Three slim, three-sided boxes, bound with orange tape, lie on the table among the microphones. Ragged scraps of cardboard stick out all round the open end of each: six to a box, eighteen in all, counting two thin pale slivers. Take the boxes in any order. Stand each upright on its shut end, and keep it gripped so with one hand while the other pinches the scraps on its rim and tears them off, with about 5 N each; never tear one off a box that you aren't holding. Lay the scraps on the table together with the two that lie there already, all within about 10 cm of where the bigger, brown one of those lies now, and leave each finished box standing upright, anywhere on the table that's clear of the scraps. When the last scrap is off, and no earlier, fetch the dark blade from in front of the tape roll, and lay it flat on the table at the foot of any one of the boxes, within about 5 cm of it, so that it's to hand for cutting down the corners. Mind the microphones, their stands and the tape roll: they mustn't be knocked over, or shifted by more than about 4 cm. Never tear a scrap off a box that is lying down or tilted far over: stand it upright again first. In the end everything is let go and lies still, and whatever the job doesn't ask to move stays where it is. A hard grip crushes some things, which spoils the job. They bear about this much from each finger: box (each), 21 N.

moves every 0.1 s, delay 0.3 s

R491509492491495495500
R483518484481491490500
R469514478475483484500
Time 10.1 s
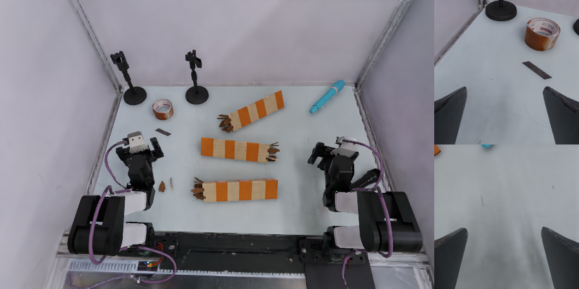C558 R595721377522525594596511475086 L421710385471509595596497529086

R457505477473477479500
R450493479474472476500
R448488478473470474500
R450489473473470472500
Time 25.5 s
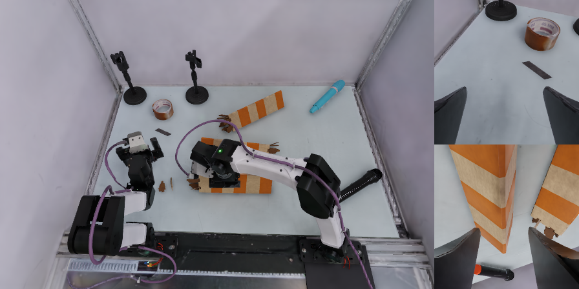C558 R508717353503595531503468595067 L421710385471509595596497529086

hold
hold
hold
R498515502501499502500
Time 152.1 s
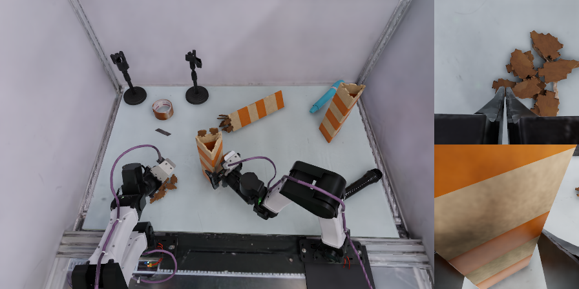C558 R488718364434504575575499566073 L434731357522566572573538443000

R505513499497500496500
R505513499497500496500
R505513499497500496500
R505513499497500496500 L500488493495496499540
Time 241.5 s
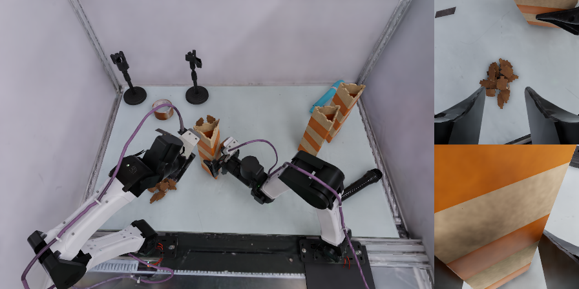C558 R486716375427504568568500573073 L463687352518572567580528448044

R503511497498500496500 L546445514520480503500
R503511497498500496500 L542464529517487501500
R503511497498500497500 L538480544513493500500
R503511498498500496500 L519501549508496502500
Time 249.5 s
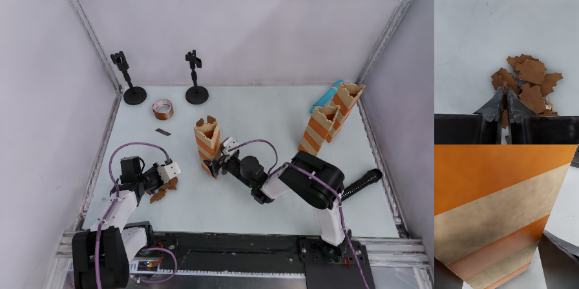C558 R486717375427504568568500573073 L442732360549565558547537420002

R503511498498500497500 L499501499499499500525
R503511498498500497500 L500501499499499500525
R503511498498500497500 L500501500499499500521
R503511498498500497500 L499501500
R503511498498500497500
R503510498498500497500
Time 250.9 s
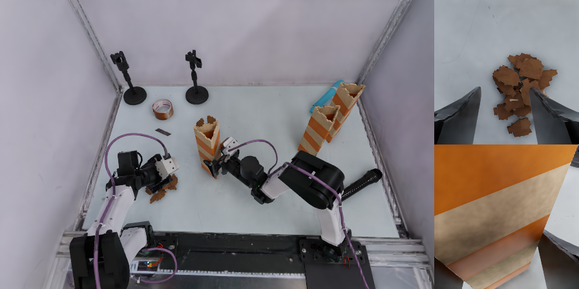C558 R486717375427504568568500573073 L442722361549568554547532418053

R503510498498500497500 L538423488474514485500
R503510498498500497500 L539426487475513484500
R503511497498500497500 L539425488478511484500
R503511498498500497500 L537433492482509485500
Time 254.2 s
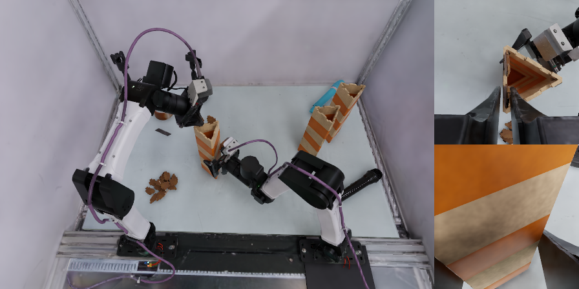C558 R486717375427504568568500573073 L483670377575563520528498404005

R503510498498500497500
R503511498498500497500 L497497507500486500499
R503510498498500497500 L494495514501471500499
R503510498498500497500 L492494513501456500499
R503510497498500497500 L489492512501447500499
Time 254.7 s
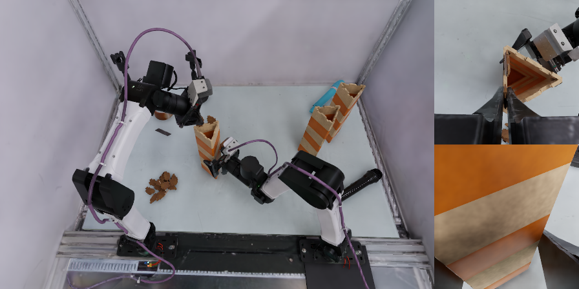C558 R486717375427504568568500573073 L483670377575563521528498404002

R503510497498500497500 L488489508500448500499
R503510497498501497500 L489485505499452500499
R503510498497501497500 L492472511501466498499
R504511498497501497500 L494459517503477496499
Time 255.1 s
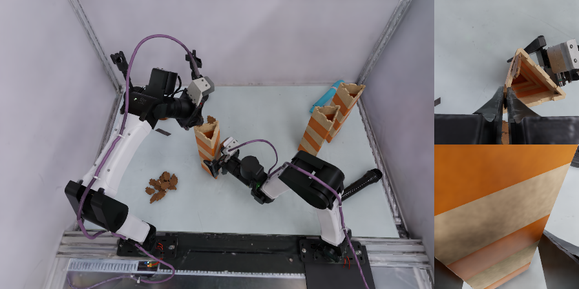C558 R486717375427504568568499573073 L482670378559565547563500422002

R504510498497501498500 L476455517512491496499
R503510498497501498500 L459467513517502498499
R503510498497501497500 L434503501516505505499
R503510498498501497500 L423516494519508509499
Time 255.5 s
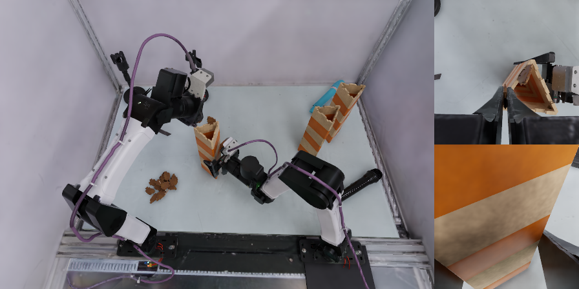C558 R486717375427504568568499573073 L482662380548563561579500438002

R503510498498501497500 L433533487518510511499
R503510498498501497500 L445546486516512513499
R503510498498501497500 L459559486513514514499
R503510498498501497500 L465567487511514515499
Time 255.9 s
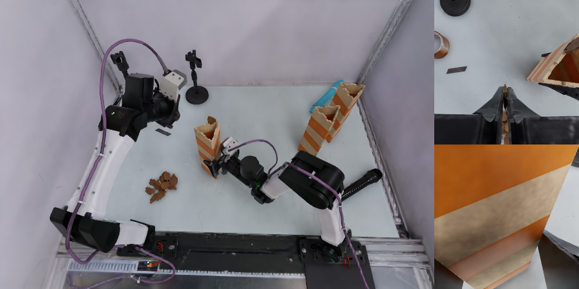C558 R486717375427504568568500573073 L458667379543559569580510441002

R503510498498501497500 L467568486511514515499
R503510498498501497500 L467566486511513516499
R503510498498501497500 L467565486512512516499
R503510498498501497500 L467565487512511516499
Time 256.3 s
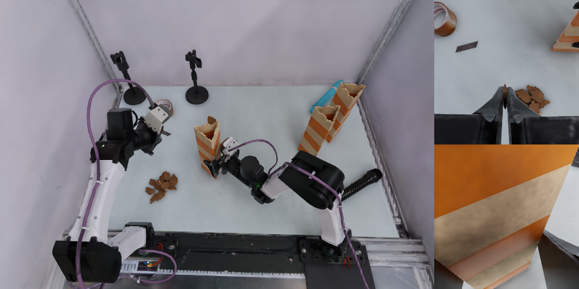C558 R486717375427504568568500573073 L444692370541562567574521435002

R503510498498501497500 L472564489510509514499
R503510498498501497500 L476560492509507512499
R503510498498501497500 L487547495506505507499
R503510498498501497500 L494539496504504503499
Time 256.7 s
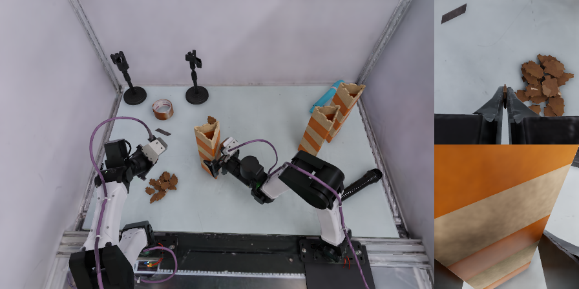C558 R486717375427504568568500573073 L434714363537566566568530433002

R503510498498501497500 L498520501504503501499
R503510498498501497500 L499507504504503501499
R503510498498501497500 L499498506505502501499
R503510498498501497500 L500497506504502500499
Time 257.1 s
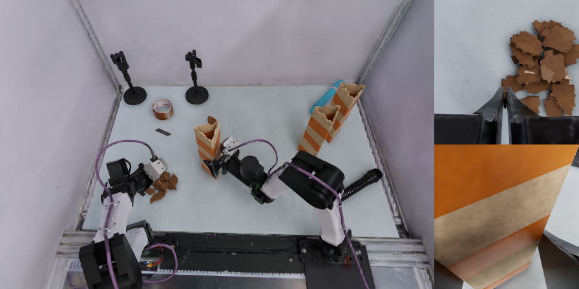C558 R486717375427504568568500573073 L430733358535568564564533431002

R503510498498501497500 L500498504503502499499
R503510498498501497500 L501499502
R503510498498501497500
R503510498498501497500
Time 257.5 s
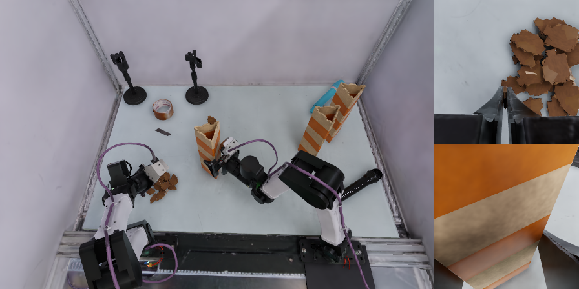C558 R486717375427504568568500573073 L429732359534567566563536431002

R503510498498501497500 L501502499
R503510498498501497500 L501502499
R503510498498501497500 L500502499
R503510498498501497500
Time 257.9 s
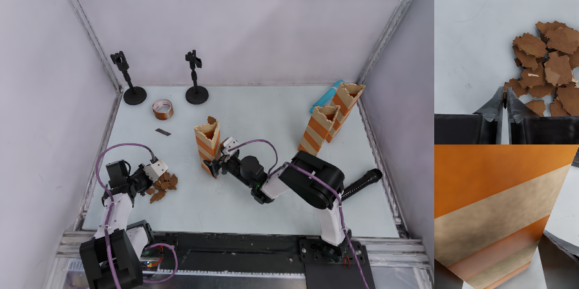C558 R486717375427504568568500573073 L429732360536565567562537431002

R503510498498501497500
R503510498498500497500 L500500499500500500525
R503510498498500497500 L500500500500500500525
R503510497498500497500 L500500500500500500521
R503510498498500497500
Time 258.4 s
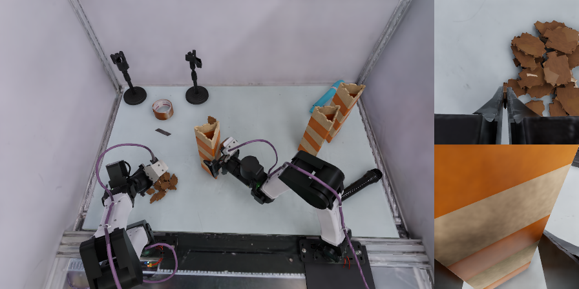C558 R486717375427504568568500573073 L429732359536565567562536431003

R503510498498500497500
R503510498498501497500
R503510498498501497500
R503510498498500497500 L503488495496500499528
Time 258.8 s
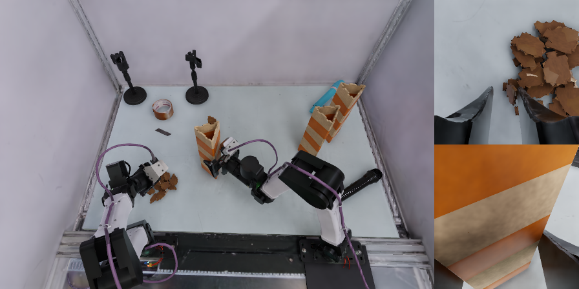C558 R486717375427504568568500573073 L430732359536565567562536431026

R503510498498500497500 L507476489492500497528
R503510498498501497500 L514450494489504495520
R503510497498500497500 L520429501489507493500
R503510498498500497500 L530422505487511491500
R503510498498500497500 L538426502484513488500
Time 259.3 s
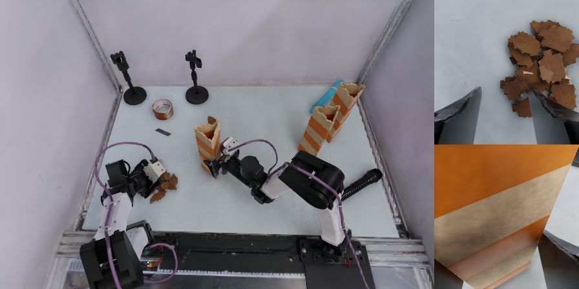C558 R486717375427504568568500573073 L430729358537567565562534430053

R503510498498501497500 L545434499479514486500
R503510498498501497500 L548435498478515486500
R503510498498500497500 L554433497477516484500
R503510498498500497500 L558429496477516483500
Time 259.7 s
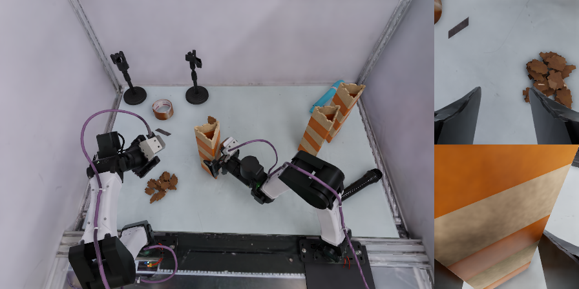C558 R486717375427504568568500573073 L438699367549567556554527420053

R503510498498501497500 L560433496479515484500
R503510498498500497500 L560439496480514485500
R503510498498500497500 L559451501487510490500
R503510498498500497500 L558458509493507494500
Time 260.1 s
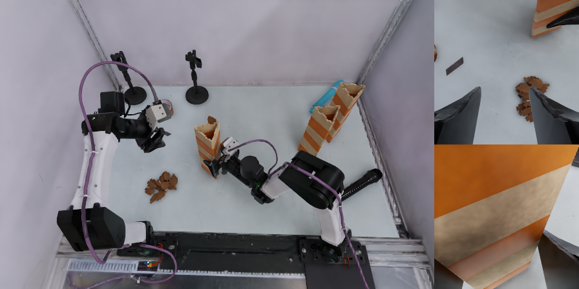C558 R486717375427504568568500573073 L451679373563567540543512411053

R503510497498500497500 L558484509494503497500
R503510497498500497500 L556504510494500499500
R503510498498500497500 L548518508494497500500
R503510498498500497500 L541520512496496501500
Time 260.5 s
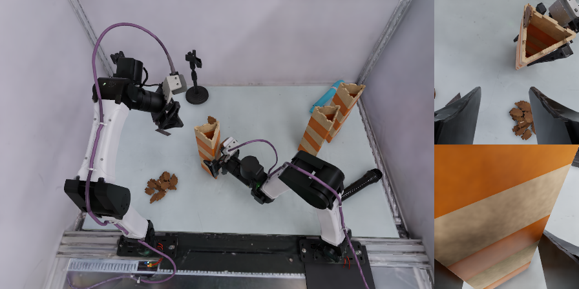C558 R486717375427504568568500573073 L472662379575562525530503405053

R503510497498500497500 L533517512499496501500
R503510497498500497500 L528514512500496501500
R503510498498500497500 L521508506501498501500
R503510498498500497500 L516501501502500500500
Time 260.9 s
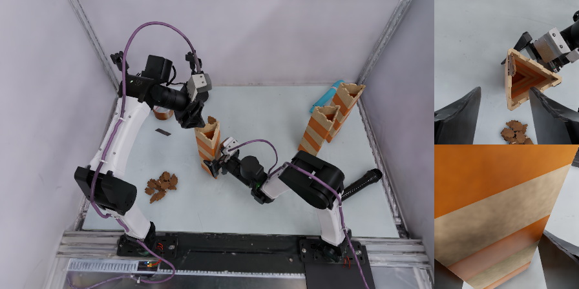C558 R486717375427504568568500573073 L484667379575563520528497404053

R503510498498500497500 L510499500
R503510498498500497500 L506499500
R503510497498500497500 L504499499
R503510497498500497500 L503499499
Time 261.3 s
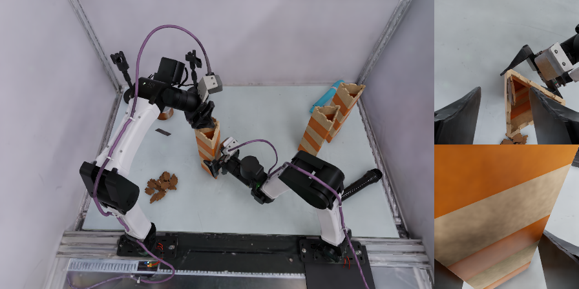C558 R486717375427504568568500573073 L490669380576562520527497404053

R503510498498500497500 L503499499
R503510498498501497500 L503499498
R503510498498500497500 L503499499
R503510498498500497500
R503510498498500497500
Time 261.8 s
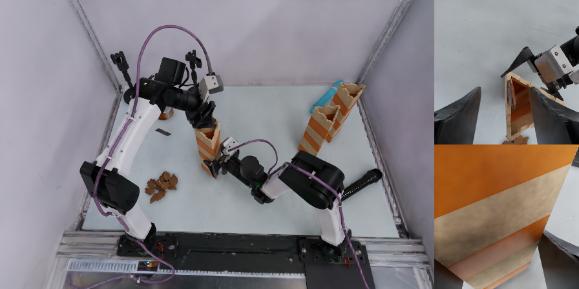C558 R486717375427504568568500573073 L491670380576562520527498404053

R503510497498500497500 L499499501
R503510498498501497500
R503510498498500497500
R503510498498500497500
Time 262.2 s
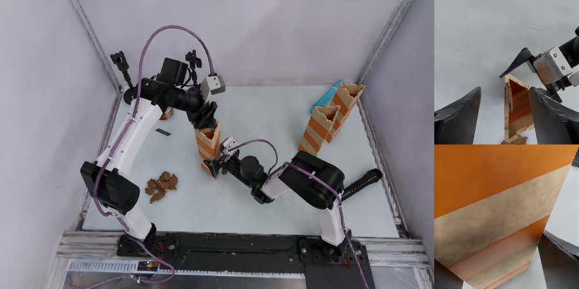C558 R486717375427504568568500573073 L492670380575563520528498404053

R503510498498501497500
R503510498498501497500
R503510498498500497500
R503510498498500497500
R503510498498500497500 L500499499500501500460
R503510498498500497500 L500499499500501500460
R503510497498500497500 L500499499500501500460
R503510497498500497500 L500499499500500500484
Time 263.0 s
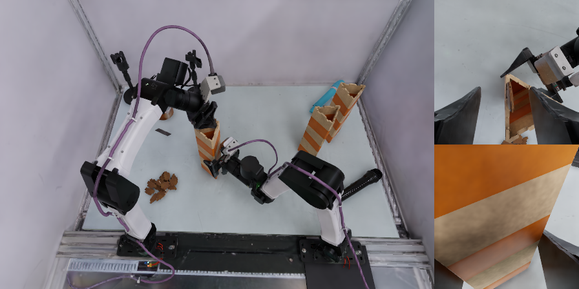C558 R486717375427504568568500573073 L492670380575563521528498404048

R503510498498500497500 L500499499500500500491
R503510497498500497500 L499499501
R503510497498500497500 L499499502
R503510497498500497500 L499499501
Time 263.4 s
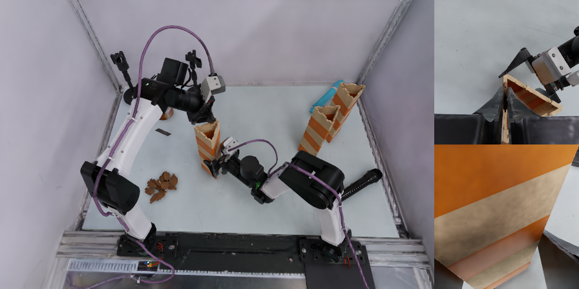C558 R486717375427504568568500573073 L492670379575563520528497404002

R503510497498500497500 L496497508501485500499
R503510497498500497500 L494495515501471500499
R503510497498500497500 L491494515501456500499
R503510497498500497500 L489493514501447500499
R503510497498500497500 L488489511501448500499
R503510497498500497500 L487486509500451501499
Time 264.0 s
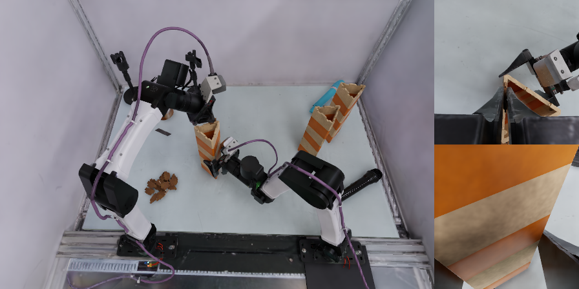C558 R486717375427504568568500573073 L492670380572563527538497407002

R503510497498501497500 L491476516501464499499
R503510497498500497500 L494468522502475498499
R503510498498501497500 L483481527502488495499
R503510497498501497500 L472507526499498495499
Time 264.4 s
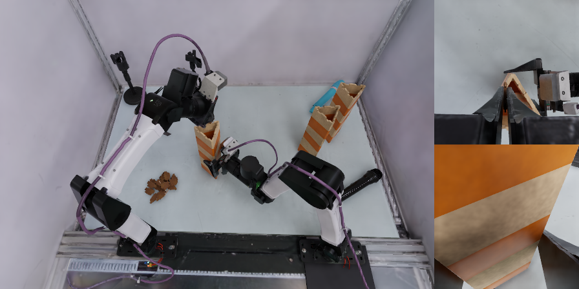C558 R486717375427504568568500573073 L491667380553565555572500431002

R503510497498500497500 L450543516493501495499
R503510498498500497500 L440554508492502493499
R502508499499500499500 L444556488492501491499
R500506499500500500500 L452550476494500490499
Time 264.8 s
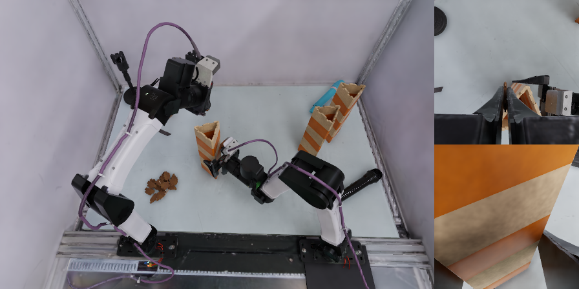C558 R486717375427504568568500573073 L486662387547562563581498442002

R500503500 L465552466494499491499
R501500500 L470557461493497492499
L475563459491496493499
L477566457490494494499
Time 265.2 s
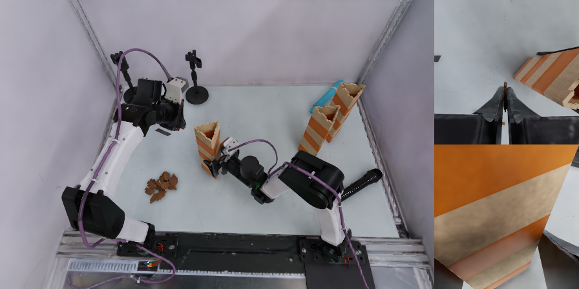C558 R486717375427504568568500573073 L464683383546569557585486449002

L478566458490494495499
L478566458491493495499
L482563466493494495499
L486561473495495495499
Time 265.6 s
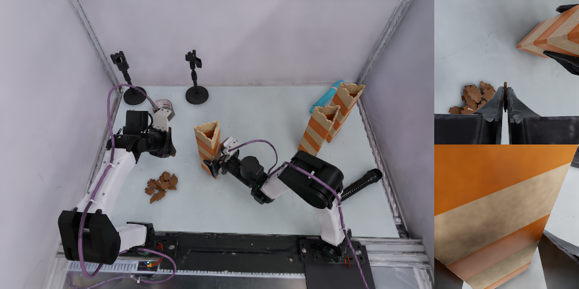C558 R486717375427503568568500573073 L454703369544574551588476458002

L494550482496498496499
L498542486497500496499
L501524494499501497499
L502514498500501497499
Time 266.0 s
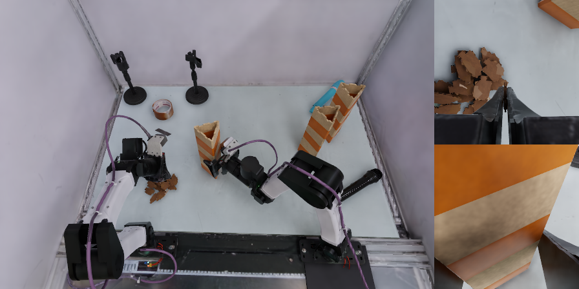C558 R486717375427503568568500573073 L447726355541579546591470470002

L503506500
L503505499
L503506496499501497499
L503507495498501497499
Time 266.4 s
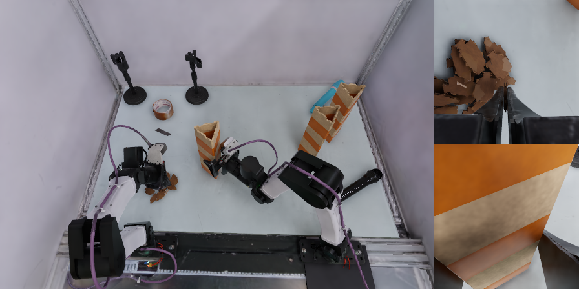C558 R486717375427503568568500573073 L446731354542578546590469471002

L502506495498501498499
L501504497
L501502499
hold
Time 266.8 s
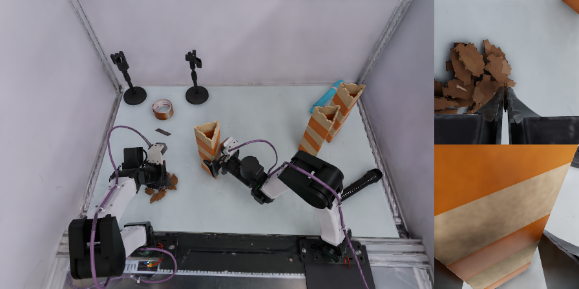C558 R486717375427503568568500573073 L447731354543578546590468470002

hold
hold
hold
R501500499500500499514 L500500499500500500525
